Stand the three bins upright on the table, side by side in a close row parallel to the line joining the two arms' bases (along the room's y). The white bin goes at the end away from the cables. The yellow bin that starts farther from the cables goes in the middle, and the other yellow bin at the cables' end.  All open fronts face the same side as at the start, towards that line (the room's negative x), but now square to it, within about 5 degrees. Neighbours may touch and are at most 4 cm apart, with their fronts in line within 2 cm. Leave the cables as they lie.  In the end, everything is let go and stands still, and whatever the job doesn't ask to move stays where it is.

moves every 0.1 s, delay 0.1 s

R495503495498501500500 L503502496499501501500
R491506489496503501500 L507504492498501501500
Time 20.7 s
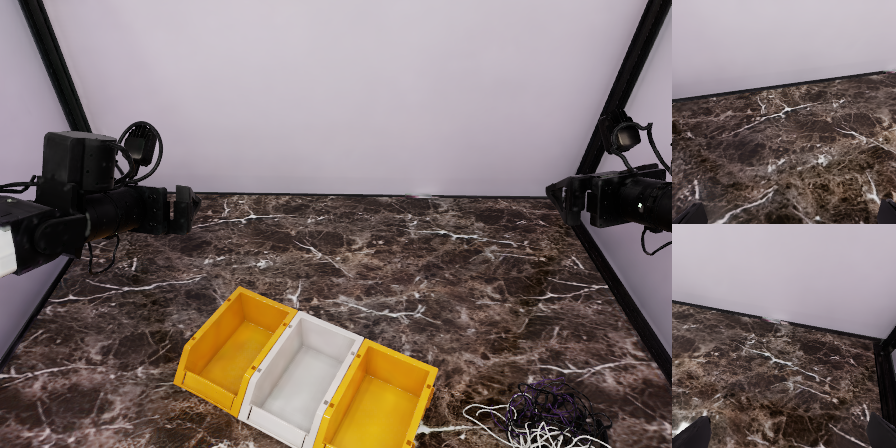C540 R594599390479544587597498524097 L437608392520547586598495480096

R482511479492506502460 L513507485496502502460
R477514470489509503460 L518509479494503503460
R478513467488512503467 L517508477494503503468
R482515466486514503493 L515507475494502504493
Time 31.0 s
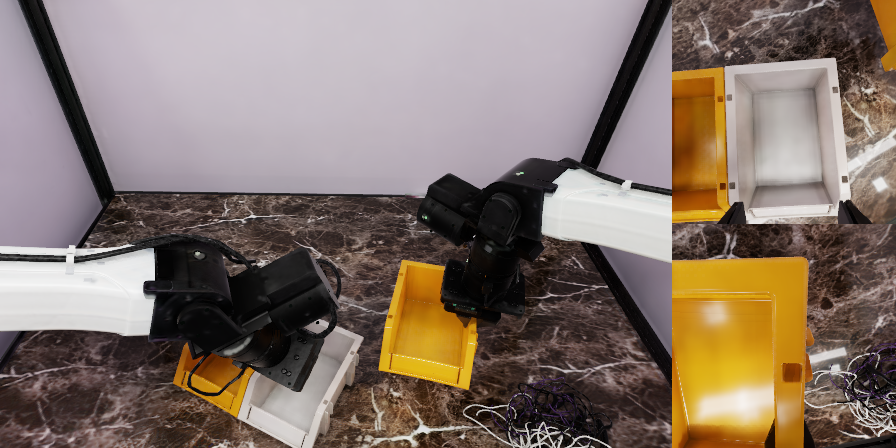C540 R554634353504599511597499478009 L490632338523586545588501453051

R509486533504489506492 L510510495500497503500
R506486535505488506492 L510511495500497504500
R502487533505487505492 L508510496500496504500
R502487534504487505492 L510510495501497504500
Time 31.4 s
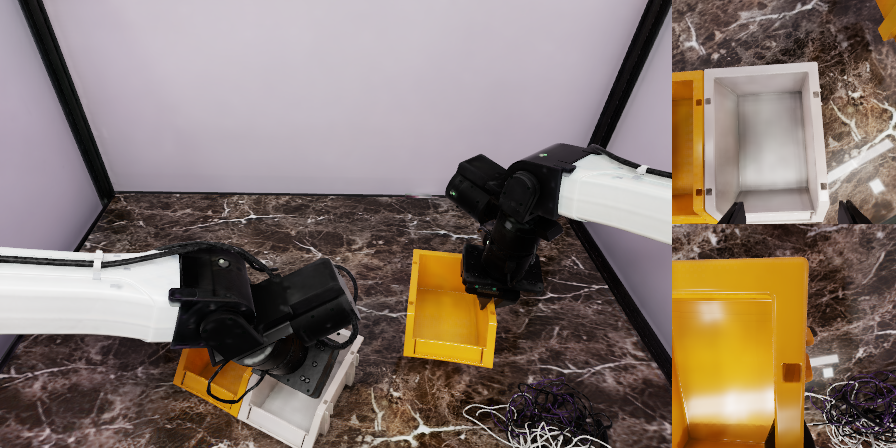C540 R561634361501599510599500486009 L495633337523586545589501454051

R503487534505490505492 L507512494501497504500
R499487526505492505492 L502511495501497505500
R496487521505492505492 L501510497501497505500
R495486519505493505492 L502509497501497505500
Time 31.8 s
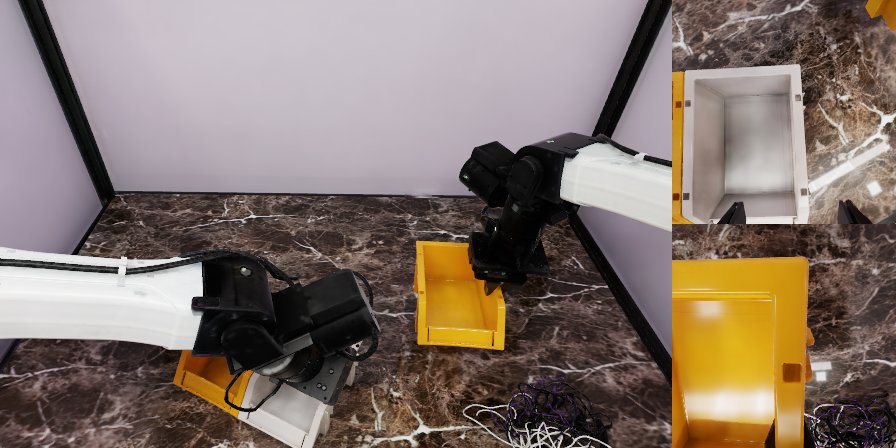C540 R565634368500600510600500493009 L499634335523586546589501455051

R495486520505494505492 L501510497500498505500
R496486520505496505492 L500511496500498505500
R495487518504496504492 L499511497500498505500
R495487517504496504492 L500510496500498505500
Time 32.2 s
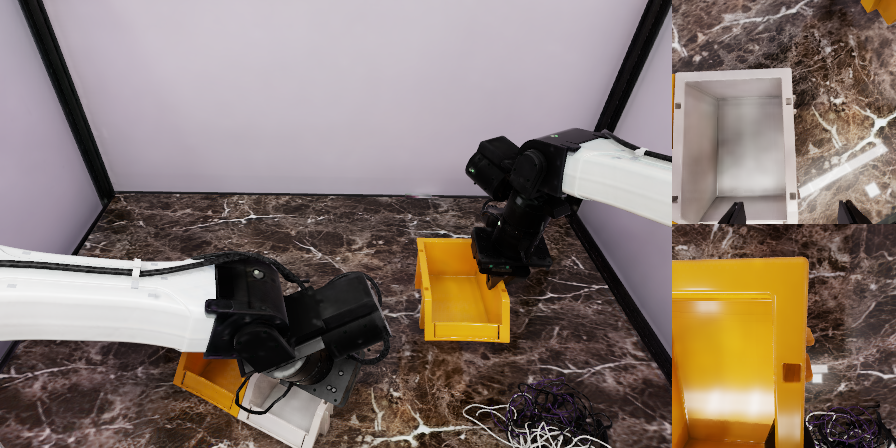C540 R566634371499600510600501497009 L501634334523586546589500455051

R494487514504497504492 L498510497501498505500
R494487511504498504492 L498510497501498505500
R493487510504498504492 L498511497501498505500
R492487509504499504492 L497510498501498505500
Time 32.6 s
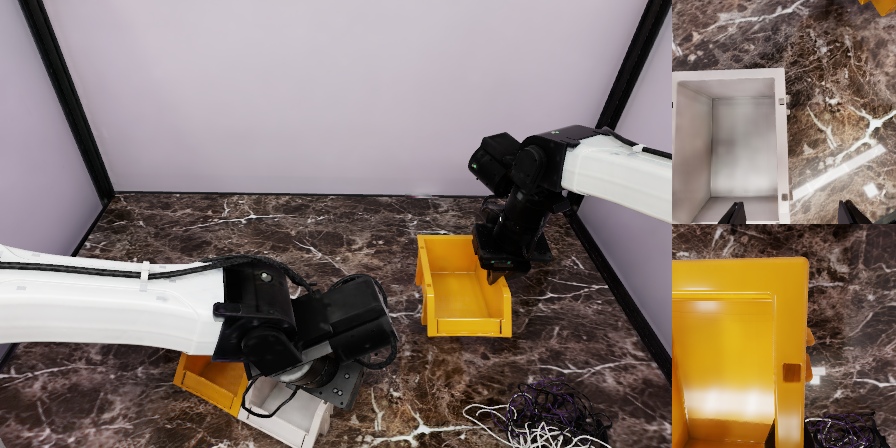C540 R567634373499599510600501499009 L503634334523586546590500456051

R492487509504499504492 L496510498501499505500
R492487508504500504492 L494509499501499506500
R492487508504500504492 L494509499501499505500
R492487508504500504492 L494508499501499505500
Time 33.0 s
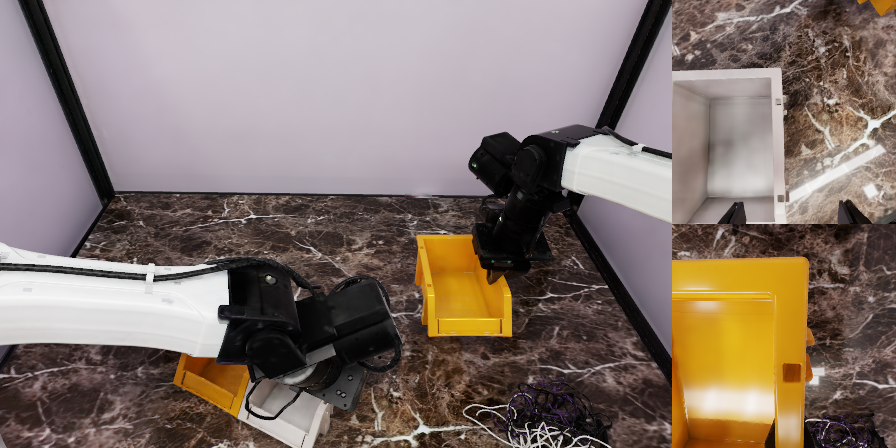C540 R567634374498599510600502500009 L504635334523586546590500456051

R493488507503500504492 L494509499501499505500
R496493504502500503492 L494509499500499505500
R498497501 L495507499500499504500
L496504500
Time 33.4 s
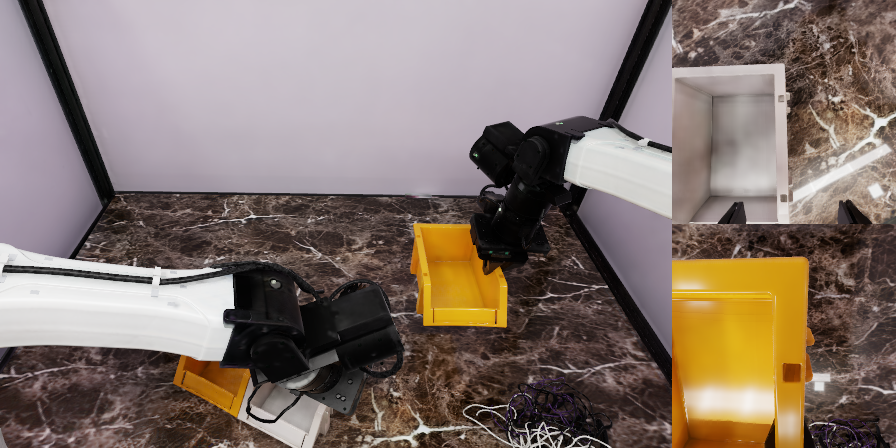C540 R565631376495599513600505500009 L502637333519586546590504456051

hold
hold
hold
hold
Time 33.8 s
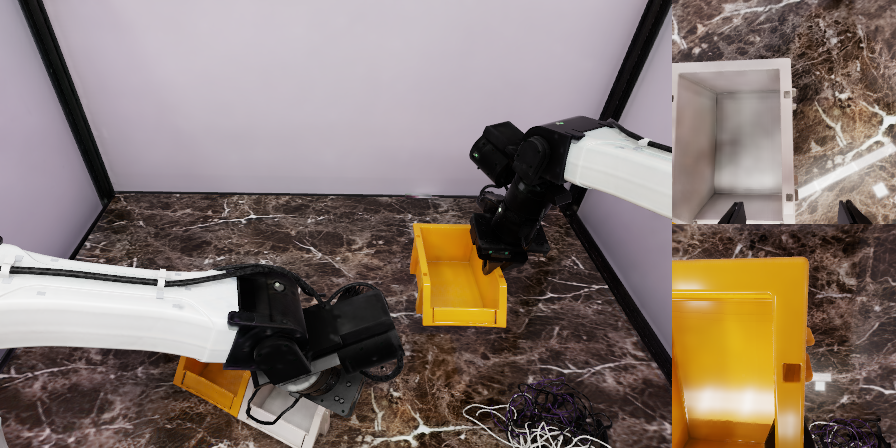C540 R565631376495599513600505500009 L502637333518587547590505457051

L501504502
L502510505
L505523512
L507536518
L507545521
L507548525
L509544525
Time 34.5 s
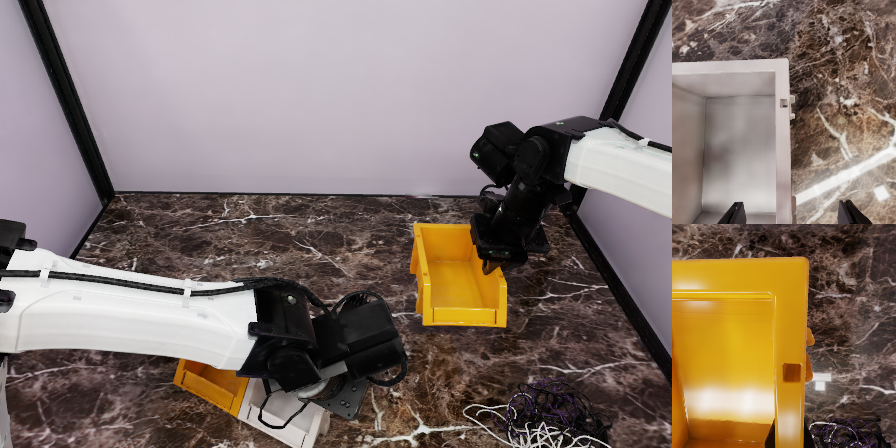C540 R565631376495599513600505500009 L504647338516587547591506458051

L509532519499502498500
L507523512499503498500
L504514506499503498500
L503510503498503498500
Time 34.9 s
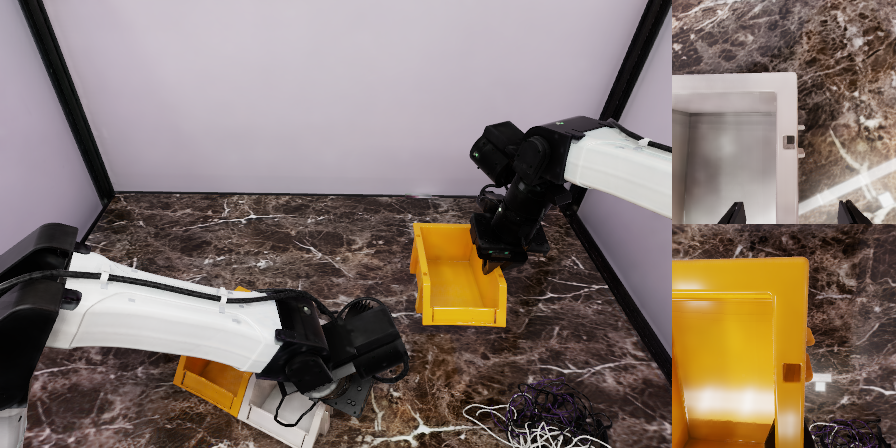C540 R565631376495599513600505500009 L506653342517586549591505459051

L500510502498503500500
L499511502497502500500
L498511502497502501500
L498512502497502501500
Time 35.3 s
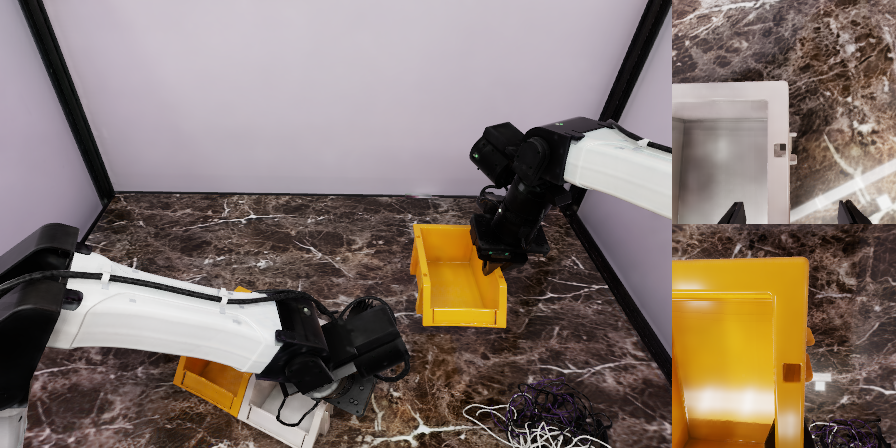C540 R565631376495599513600505500009 L507654342518585549591505458051

L498511502497502501460
L498510502497502500460
L498509502497502500463
L499509501497502500488
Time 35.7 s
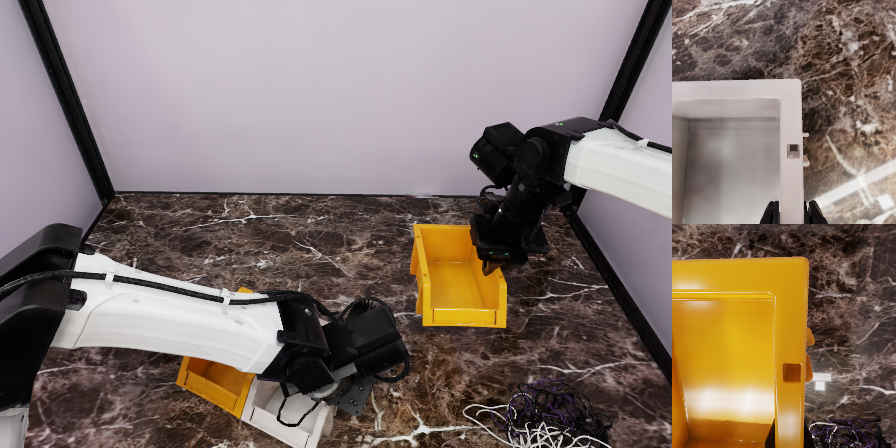C540 R565631376495599513600505500009 L507654343518586549591505458011

L498509500498502500491
L497509499498501501491
L496508498498501501491
L495503497
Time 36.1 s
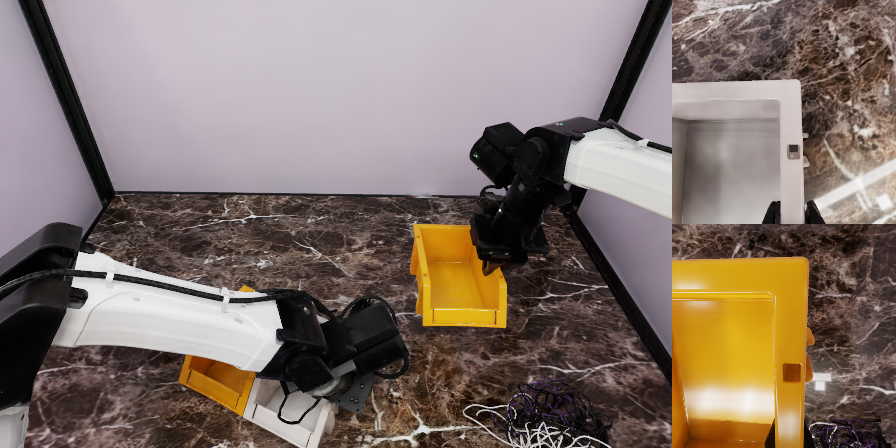C540 R565631376495599513600505500009 L507654343519585549590504457010

L494498497497501501491
L492482496
L490466496
L490446496
L493426496
L497419498
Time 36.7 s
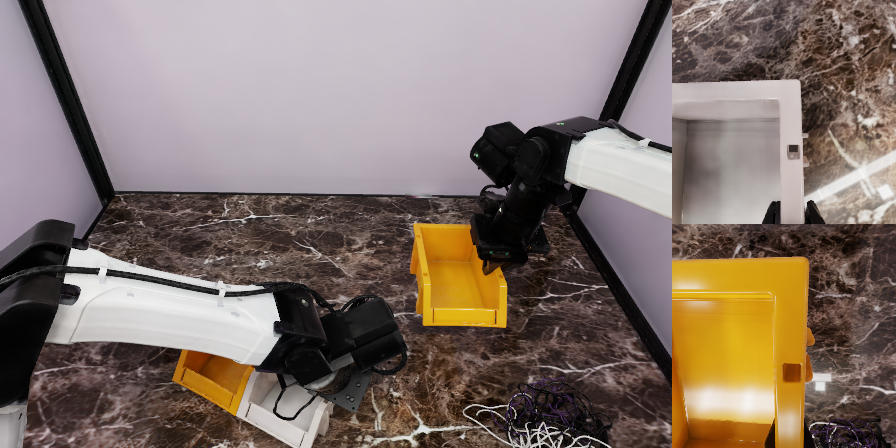C540 R565631376495599513600505500009 L506650342516588545589506456010

L497421499502499497491
L493441498502499498491
L492460498
L492471498
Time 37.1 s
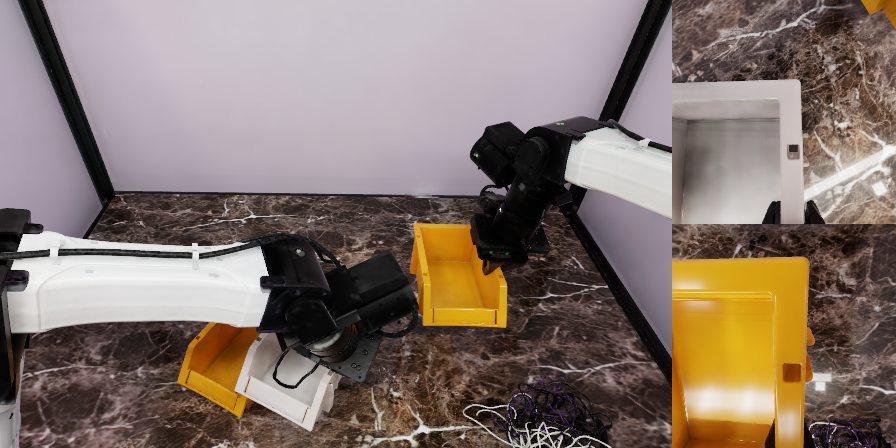C540 R565631376495599513600505500009 L506636343517588544589505455010

L495473499502499498491
L498472500503499496491
L499471501504499496491
L500471501504499495491
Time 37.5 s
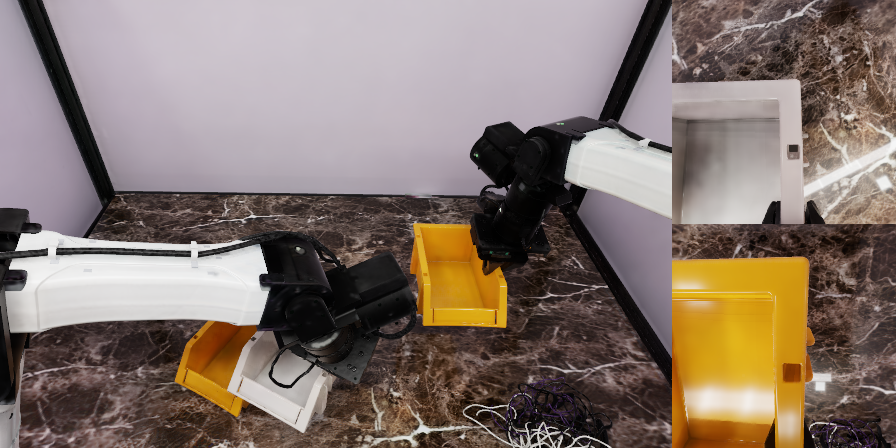C540 R565631376495599513600505500009 L505637342515589543589507455010

L500472501504499495491
L500477502504499496491
L500486502503499497491
L500497503
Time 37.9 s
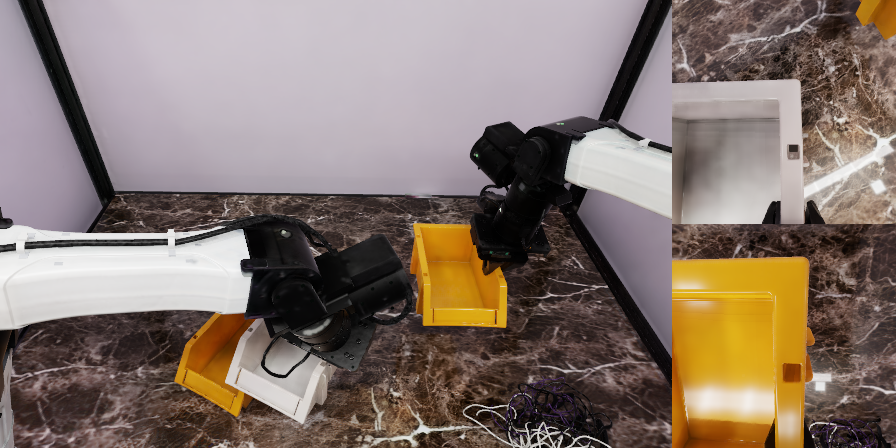C540 R565631376495599513600505500009 L505628342520587546590503456010

L500505502
L500507501
L500507501
L500507500
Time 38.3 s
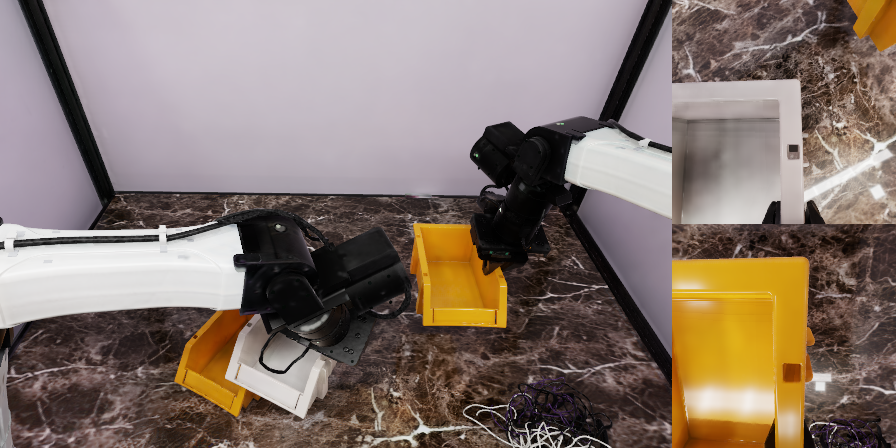C540 R565631376495599513600505500009 L505628343519586547590504456010

L501507500
L501507500
L501507500
L501507500
L501506500
L500506500
L500506499
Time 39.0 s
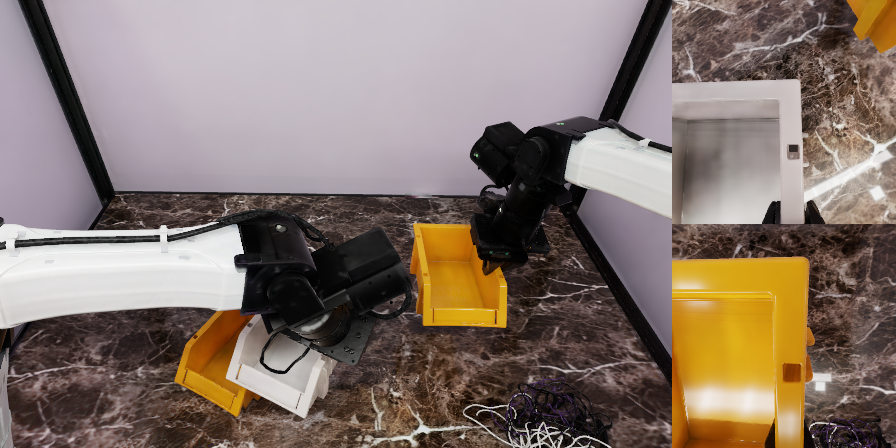C540 R565631376495599513600505500009 L505628343519586547590504457010

L499504499
L500502499
hold
hold
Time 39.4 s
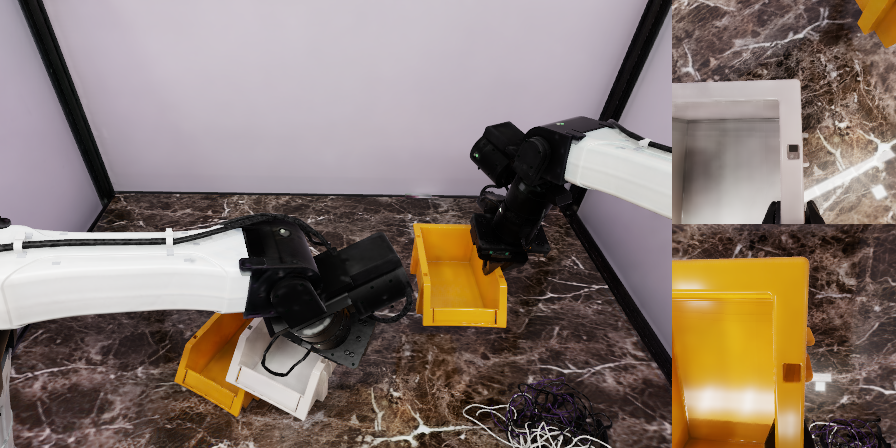C540 R565631376495599513600505500009 L505630343518587546590504457010

hold
L492499501500498500491
L484499502
L470499505500495500491
L459492506501493499491
L455480510502491495491
L451477512501490494491
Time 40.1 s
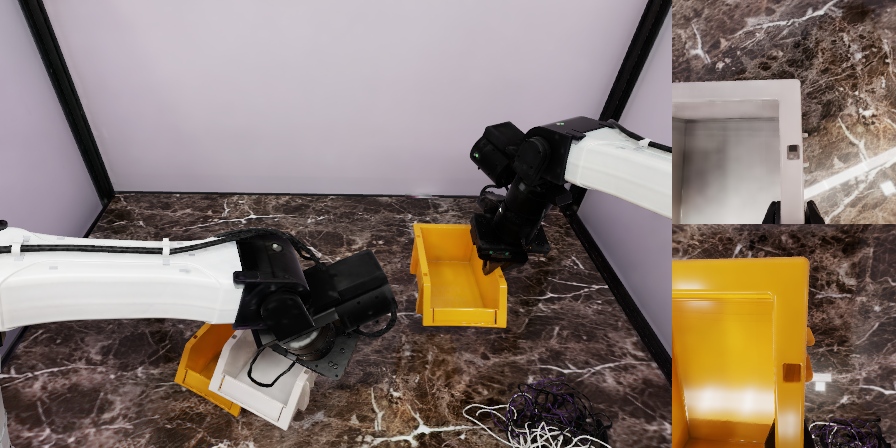C540 R565631376495599513600505500009 L495634343512588546591508460010

L452479512502490495491
L453483510502491496491
L465487507501493496491
L465488507501493496491
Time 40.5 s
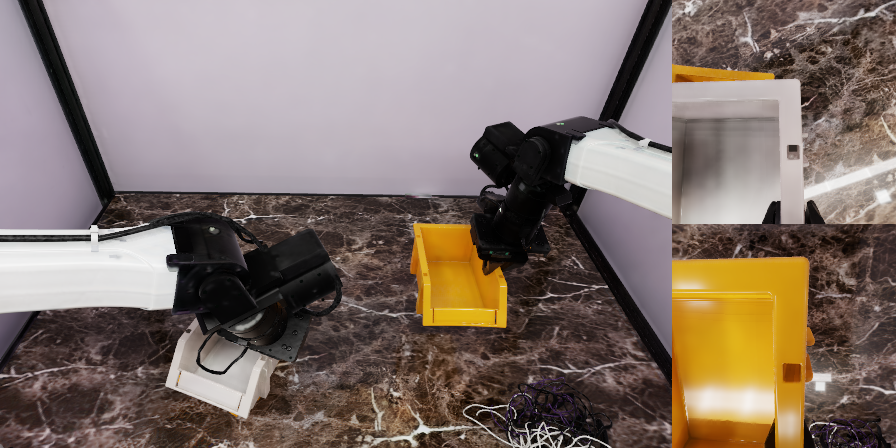C540 R565631376495599513600505500009 L481631346509588547595507469010

L463488508501493496491
L455489508501492497491
L464488506501494497491
L464487505501494497491
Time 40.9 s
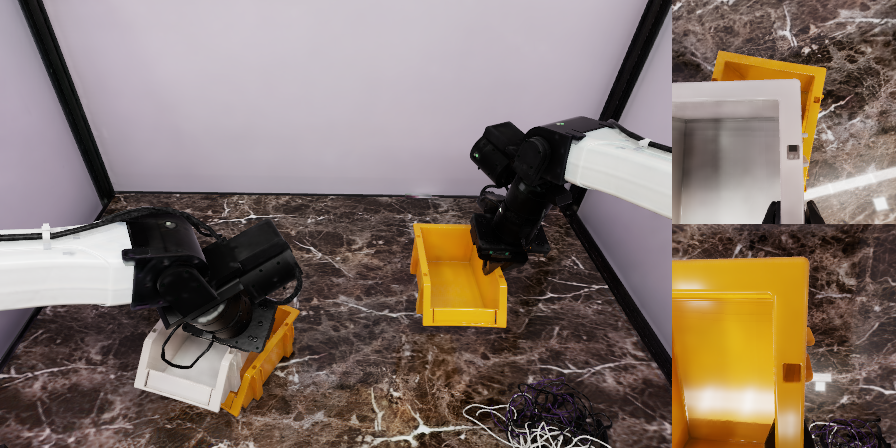C540 R565631376495599513600505500009 L469630348506587549597506478010

L462490505501495498491
L453494505500494499491
L462493503500496499491
L465491503500497498491
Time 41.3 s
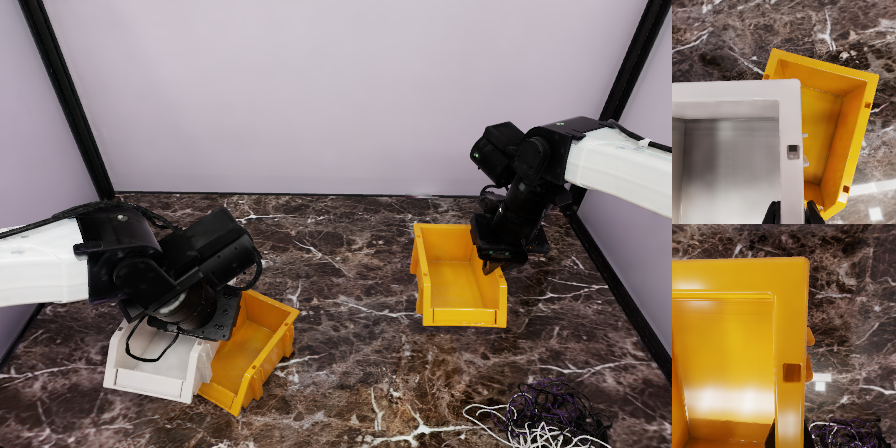C540 R565631376495599513600505500009 L457629351503586550599505487010

L464493502499497499491
L455497502498496500491
L464496501498497500491
L465495499498498499491
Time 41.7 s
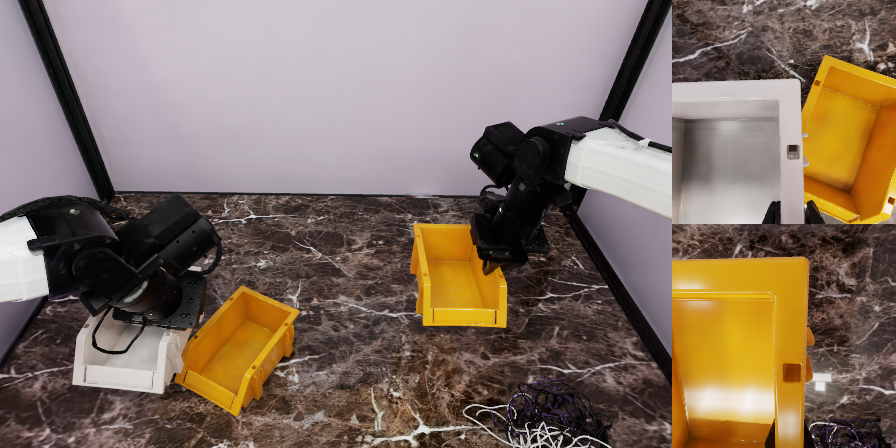C540 R565631376495599513600505500009 L445628353499586551600504495010

L465496499498499499491
L460499500497498499491
L462501500498498499491
L470505499498500499491
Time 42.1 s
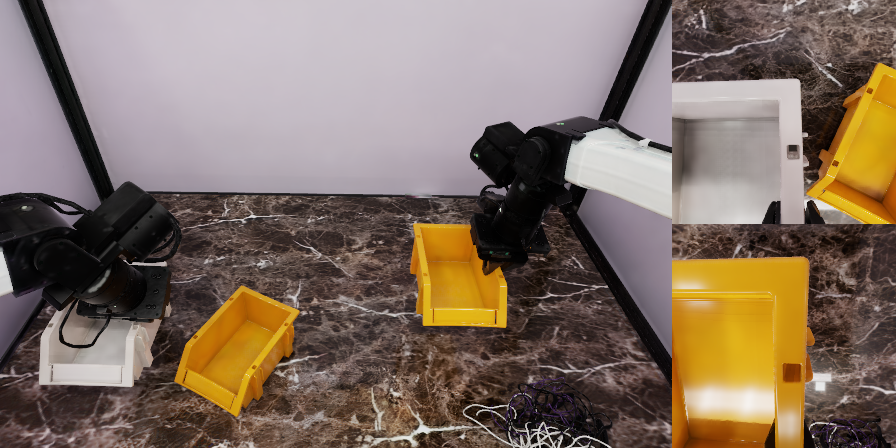C540 R565631376495599513600505500009 L433628355495586551600504503010

L483521497498503499491
L494533498499504498491
L503533499500505497491
L507533503502504496491
